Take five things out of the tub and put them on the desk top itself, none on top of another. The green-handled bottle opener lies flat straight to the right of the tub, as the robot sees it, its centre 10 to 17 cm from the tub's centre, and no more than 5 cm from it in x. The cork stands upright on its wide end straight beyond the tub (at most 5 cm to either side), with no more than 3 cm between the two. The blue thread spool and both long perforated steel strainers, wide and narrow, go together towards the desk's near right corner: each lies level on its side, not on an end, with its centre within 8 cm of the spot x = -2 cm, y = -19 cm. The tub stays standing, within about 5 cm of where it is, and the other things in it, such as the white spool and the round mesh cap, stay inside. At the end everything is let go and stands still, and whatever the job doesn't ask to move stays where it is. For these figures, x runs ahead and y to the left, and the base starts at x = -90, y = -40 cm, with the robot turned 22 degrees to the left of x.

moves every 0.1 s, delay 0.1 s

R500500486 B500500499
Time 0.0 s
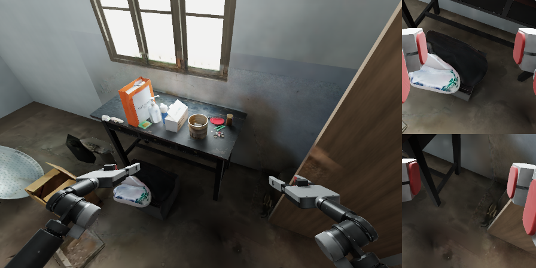C544 R604691366499567574600499502105e611627228 L404690383502567574600497500105e398626246 E500545

R498500472 L502502498
R498502455e512492457 L502502498
R498502443e515485445 L501502499
R498504439 L502502499
R499505439 L502501499
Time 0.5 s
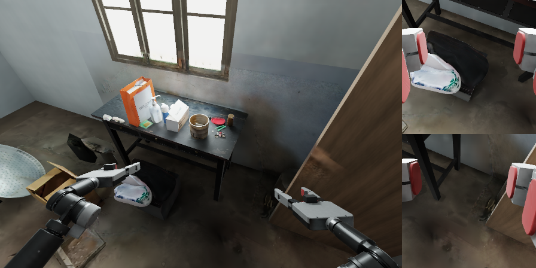C544 R605691346500567574600498502105e613623210 L405690384502567574600497500106e398626246 E500545

R499503454e502477458
R499503466e505481471
R498502482
R499502494
hold
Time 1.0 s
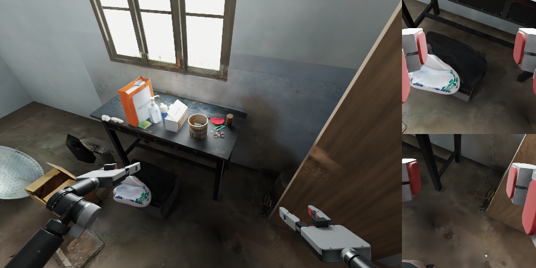C544 R605692328500567574600498502106e613614192 L405690384502567574600497499106e398626246 E500545

hold
L494499501500498500500e501500501
L476497503499492499500e502499505
L452494503497484497500e504497510
L431489499497476496500e507496515
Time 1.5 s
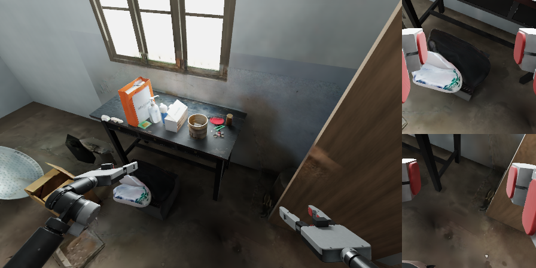C544 R605691328500567574600498502106e613614192 L398690384497568573600495508106e399626248 E500545

L418486492497469494500e509494517
L410487480497463492500e510492521
L410487466497459490500e512490523
L419491449497456488500e513488524
L434495436498453486500e514486525
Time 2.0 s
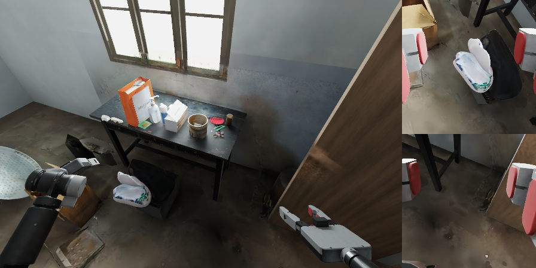C544 R605691328500567574600498502106e613614192 L352684371464576554570484569106e404622258 E500545

L453501424497452484500e515484525
L477505419496453483500e516483525
L499507418496455484500e516483522
L517507423495458485500e516483519
L530506429494462485500e514483518
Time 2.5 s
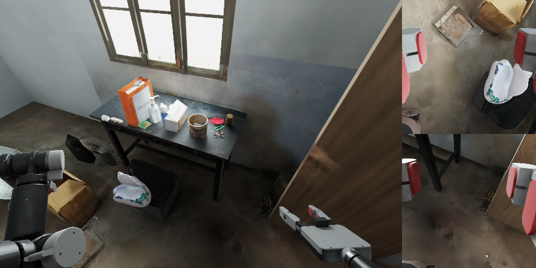C544 R605691328500567574600498502106e613614192 L337687327460591510484482597106e412614270 E500545

L537503441495468487500e513485514
L537501454495475490500e511488510
L531499468495482493500e508490508
L519499483497490496500e504494505
L507500495499496498500e501498502
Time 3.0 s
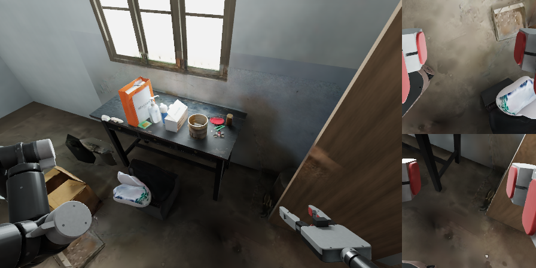C544 R605691328500567574600498502106e613614192 L354688301480597486438498578106e417607277 E500545

hold
hold
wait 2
B505500495
B510499490
B514499486
